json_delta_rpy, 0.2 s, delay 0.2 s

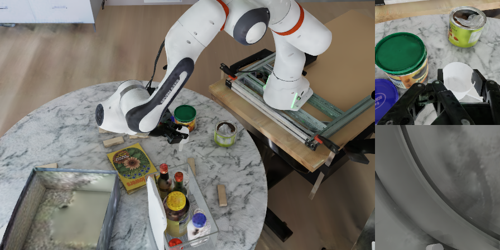R 473 -67 79, -78 18 -60, 22 98 0, 47. Camera 984 607 1018, -42 -54 -73, -78 62 0

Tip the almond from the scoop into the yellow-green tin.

{"arm": {"position": {"x": -12.5, "y": 5.6, "z": 8.9}, "rotation": {"roll": 0.0, "pitch": 0.2, "yaw": -10.3}, "grip": 0.07}}
